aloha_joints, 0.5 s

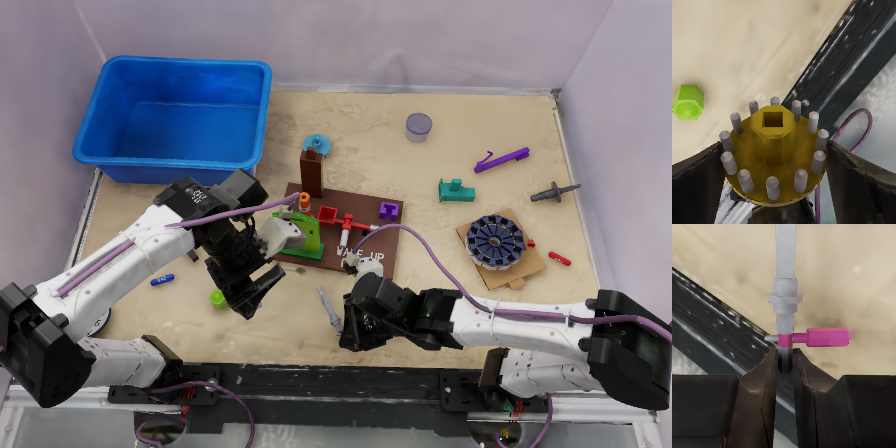R joints 68 70 31 -15 1 49, 83 -30 62, 22 55 -81, 38 -81 -45, 10. L joints -37 74 65 -74 18 16, 127 155 157, -12 -29 -95, -80 -54 27, 70. Camera -158 -1 963, 47 0 -88, 2 -100 2
[-0.651, 1.300, 1.129, -1.297, 0.311, 0.277, 0.78, 1.194, 1.217, 0.549, -0.253, 0.010, 0.854, 0.11]

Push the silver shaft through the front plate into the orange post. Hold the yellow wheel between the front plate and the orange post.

[-0.290, 1.669, 1.723, -1.524, 0.480, 0.174, 0.62, 1.364, 1.513, 0.766, 0.021, 0.452, 1.475, 0.00]
